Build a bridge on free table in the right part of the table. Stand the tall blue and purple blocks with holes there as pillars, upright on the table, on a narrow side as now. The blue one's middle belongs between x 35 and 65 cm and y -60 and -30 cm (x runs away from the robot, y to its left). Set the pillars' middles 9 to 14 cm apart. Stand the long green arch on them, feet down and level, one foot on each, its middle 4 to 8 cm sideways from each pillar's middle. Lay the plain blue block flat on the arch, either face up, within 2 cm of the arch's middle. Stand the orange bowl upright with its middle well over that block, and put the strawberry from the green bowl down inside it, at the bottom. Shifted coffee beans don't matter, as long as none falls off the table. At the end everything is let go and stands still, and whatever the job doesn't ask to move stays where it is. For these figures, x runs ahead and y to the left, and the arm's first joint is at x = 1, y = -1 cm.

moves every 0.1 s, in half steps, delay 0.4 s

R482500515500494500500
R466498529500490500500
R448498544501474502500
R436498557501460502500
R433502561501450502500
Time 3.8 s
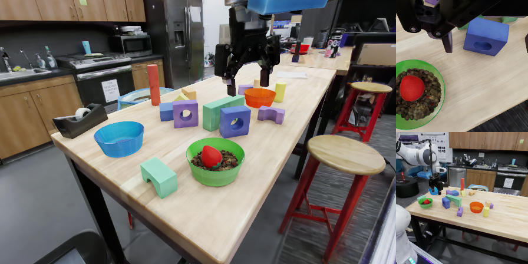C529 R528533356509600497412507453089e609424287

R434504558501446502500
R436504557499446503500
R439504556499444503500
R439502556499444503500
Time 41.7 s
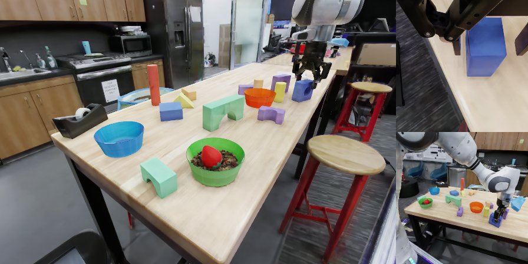C529 R609555447500600501546501411070e600437339

R426442425496498495507
R445462431495500493500
R446472428495498493505
R446476426495498493505
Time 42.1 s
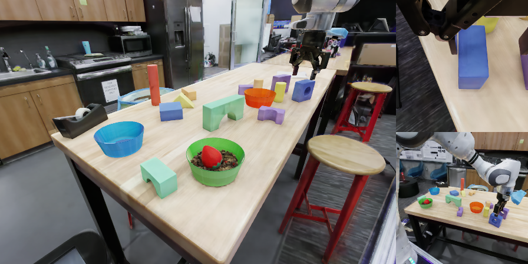C529 R604546447497600502547503412081e601434335

R437478421495496493500
R451480428497498492500
R450480427497498492500
R448480425497496492500
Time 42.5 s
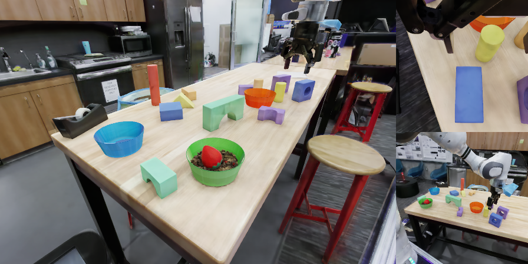C529 R593540441497600501549503413088e600431329

R440480422497496492500
R454484432497498492500
R451484430497498492500
R451486428497496492500
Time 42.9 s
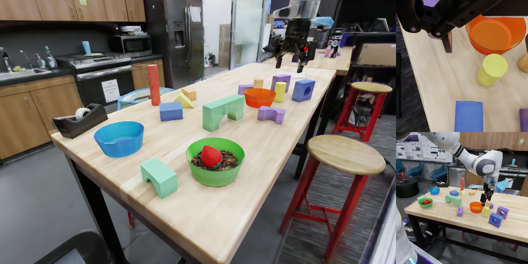C529 R582538435497600501552502415089e599429324

R443488425499496492500
R457490433499496492500
R454490432499496492500
R452490432500496494500
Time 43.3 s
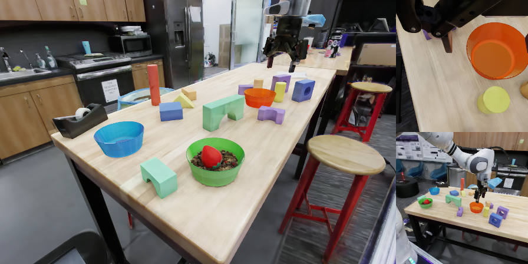C529 R572537428497600500555502416089e599428319

R443492429500496494500
R457492439500498494500
R454494438501498491500
R452496437501496491500
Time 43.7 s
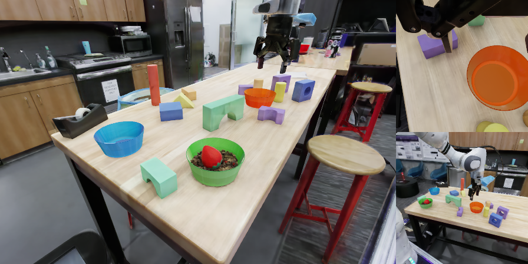C529 R561536421497600500558501418089e599427316

R444496433502496493500
R460496442502498493500
R458498443502498493500
R456500442502496493500
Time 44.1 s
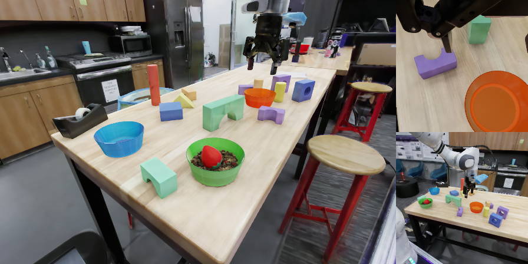C529 R551536415497600499560501420089e598426313

R445502437502496493500
R457502445504498492500
R456506448504498494500
R459508451504498494500
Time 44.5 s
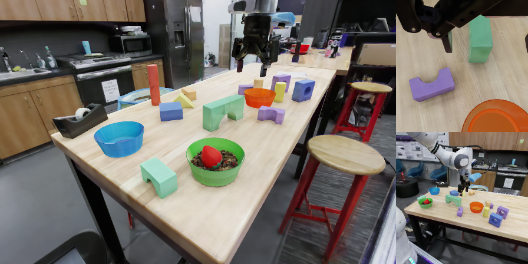C529 R541536408497600498563501422089e597426311

R462510454504500494500
R466510459504500494500
R476510468504502494500
R483514476504502494500
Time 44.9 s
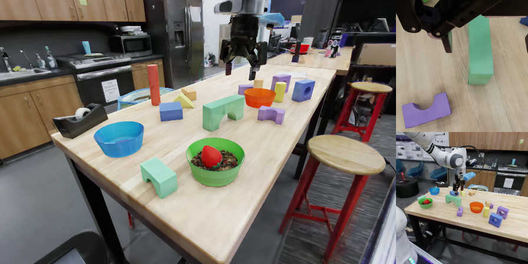C529 R531536401498600498565500424089e595426310

R489518483504502494500
R493522486504502494500
R493522488504502494500
R495520487504502494500
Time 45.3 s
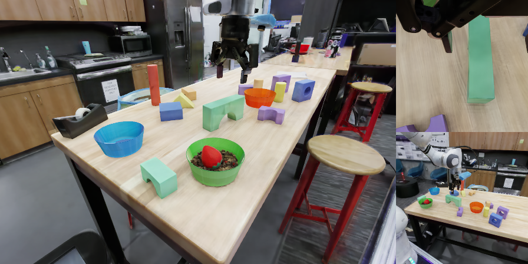C529 R524537395498600498566500425089e594426310

R495518487504502494500
R495518487504502494500
R498516488504502494500
R501512491504502494500
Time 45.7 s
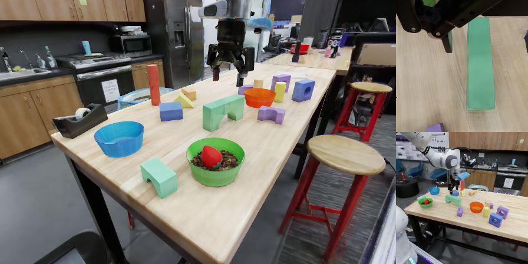C529 R521539394498600498567500425089e593426310

R506510494504502494500
R509506495504504494500
R509506497504504494500
R509506497504502494500
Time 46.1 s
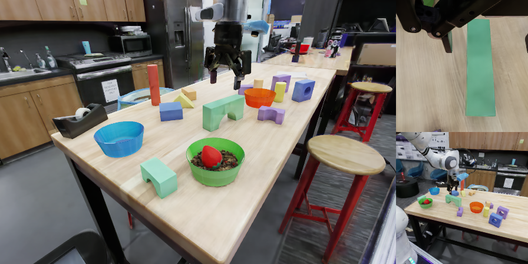C529 R519541392498600498567500426089e592426311

R507504495504502494500
R508504497
R506500498
R504498501
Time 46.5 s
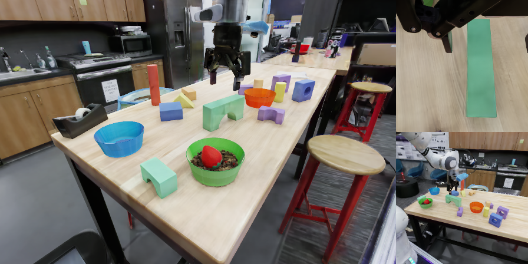C529 R519541392498600498566500425089e592427311

R505496502
R503496501
R502496499
R499496498
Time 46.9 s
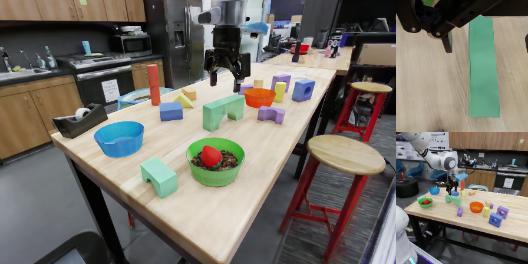C529 R520542391500600499566499425089e592427311

R499496498
hold
hold
hold
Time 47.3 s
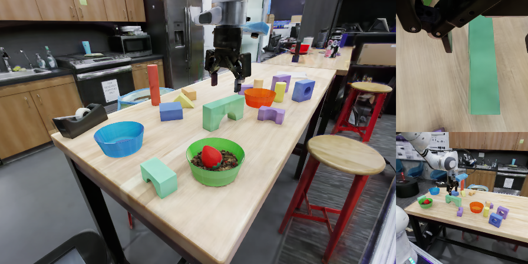C529 R520542392501600500565499424089e592427311

hold
hold
hold
R502518499500500500490
R500536500500500500490
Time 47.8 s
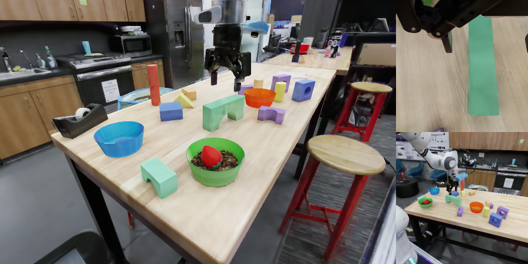C529 R520541392500600500566500424089e592426311

R499560503500502500486
R496580506500502500493
R495582508500502500495
R493578509
R491554510500502500460
R491532510500502500460
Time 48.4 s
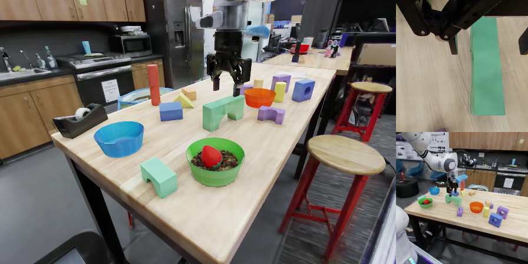C529 R521545391500600500565500424075e592427311

R491516510500502500460
R493508509500502500460
R493508509500502500460
R493508509500502500461
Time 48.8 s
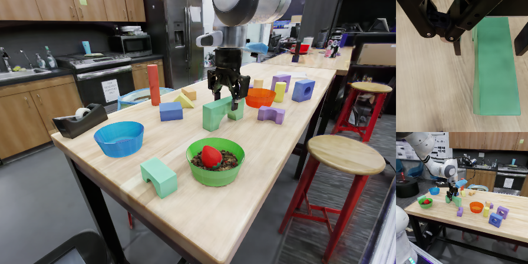C529 R521555391500600500565500424064e589428315

R493508509500500500465
R493506509500500500465
R493506509500500500465
R494506506
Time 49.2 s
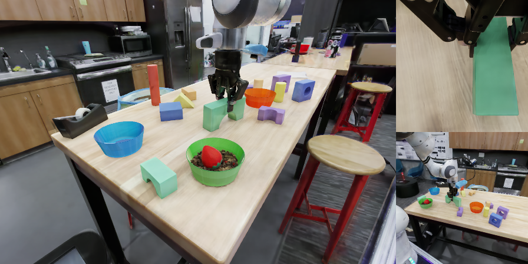C529 R521555391500600500565500424035e589428316

R497506503
R498506501
R500506500
R504484501
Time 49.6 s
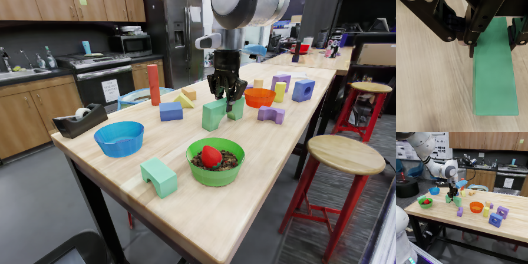C529 R520556392500600500565500424035e588429316

R508462499
R532430518498506501490
R556402533497514499490
R583392547497528499490
R595394551498540501490
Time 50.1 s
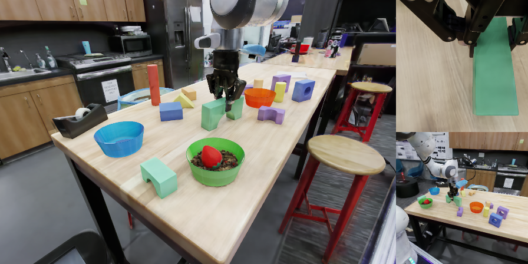C529 R520555392500600500565500424035e588429316

R592412543498548501490
R582428534496552501490
R574440529496552499490
R570446528496554499490
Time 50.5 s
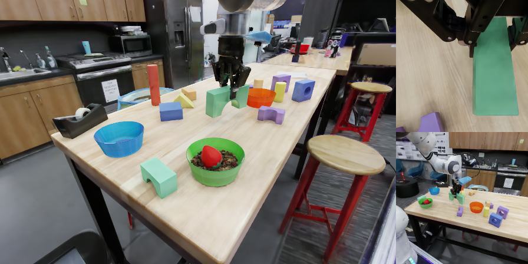C529 R526546400500600501558501418035e591428315

R570450530496554501490
R572450534496554501490
R574452533496554501490
R574454533496554501490
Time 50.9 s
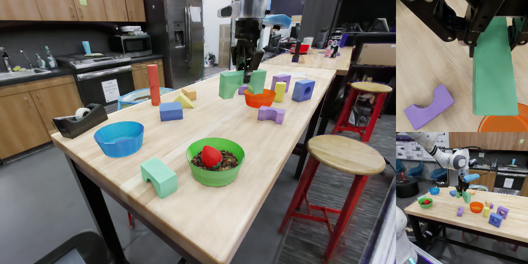C529 R538537409500600502535501406035e595427313

R572456534496552501490
R570458536494552502490
R569462539494552502490
R568466541494554502490
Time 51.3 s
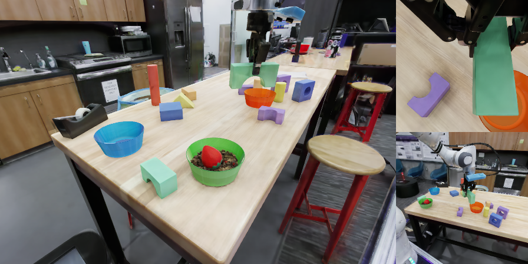C529 R548533417500600502507502400035e597427314

R566472542494554502490
R564474543494554502490
R564476543494554502490
R565476545494554502490
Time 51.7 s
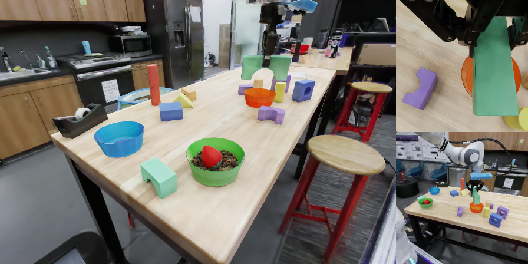C529 R559528425500600502480502402035e598427315

R563478545493554505490
R563478545493554505490
R562482548494554506490
R559484547494554506490
